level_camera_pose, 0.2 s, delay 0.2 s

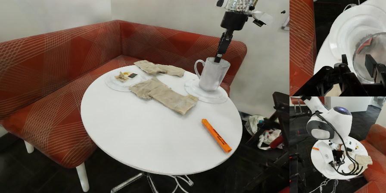R 323 201 563, -1 100 -1, -43 -1 -90, 36. Camera 341, 5 60 80, 100 -8 0
R581550391499600499457499410036

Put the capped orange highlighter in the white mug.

R573538375516596479432495427045
